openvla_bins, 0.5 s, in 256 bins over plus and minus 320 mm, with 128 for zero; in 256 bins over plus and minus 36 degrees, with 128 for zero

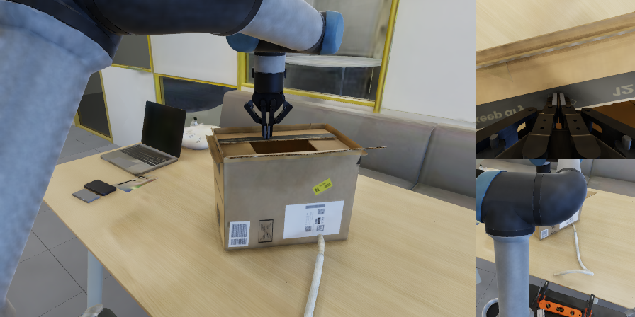R 77 -73 844, 0 92 39, 100 3 -9, 1. Camera 538, 0 -92 -39

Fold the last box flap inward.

128 128 128 128 128 128 0
